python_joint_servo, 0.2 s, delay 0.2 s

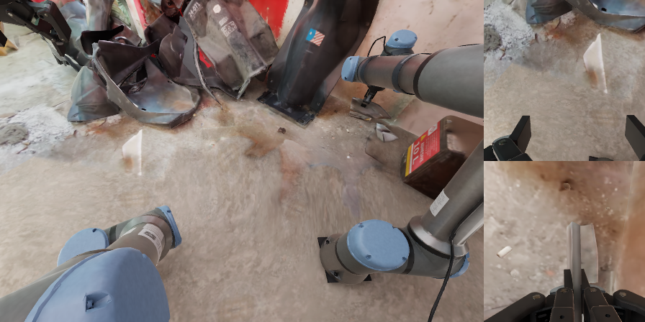R joints -97 -112 -99 -50 83 -62, 612 -592 114, 14 -15 -98, 80 -57 20, 7. L joints -67 -60 -90 -99 99 21, 324 388 513, 25 27 -93, 10 -96 -25, 87. Camera -110 6 749, 56 -5 -83, -4 -100 3
right.servo_j([-1.694, -1.954, -1.725, -0.876, 1.447, -1.090])
right.gripper.move(0.007)
left.servo_j([-1.161, -1.050, -1.575, -1.734, 1.720, 0.360])
left.gripper.move(0.087)

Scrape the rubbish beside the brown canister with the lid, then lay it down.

right.servo_j([-1.676, -1.913, -1.766, -0.867, 1.452, -1.015])
right.gripper.move(0.000)
left.gripper.move(0.088)
